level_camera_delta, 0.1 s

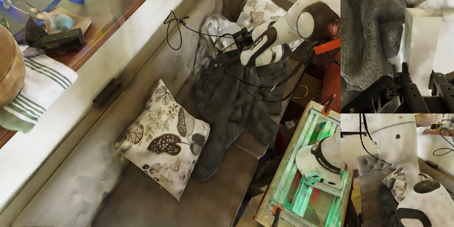R 404 967 932, -10 81 57, -42 -56 72, 27. Camera 1188, 0 89 45, 100 0 0

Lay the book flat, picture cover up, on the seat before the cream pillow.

R475422477490491493473
